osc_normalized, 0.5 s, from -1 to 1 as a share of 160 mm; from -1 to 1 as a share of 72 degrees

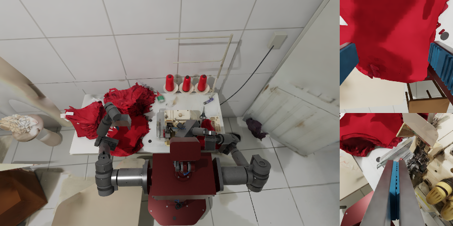R 328 21 254, 39 61 -69, 80 -59 -8, 0. L 370 372 192, 1 -4 -100, -4 -100 4, 74. Camera -148 48 1330, 49 0 -87, -1 -100 -1

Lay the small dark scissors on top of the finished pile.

[0.006, -0.467, -0.067, 0.079, 0.385, -0.393, 1.00, 0.000, 0.000, 0.000, 0.000, 0.000, 0.000, -1.00]
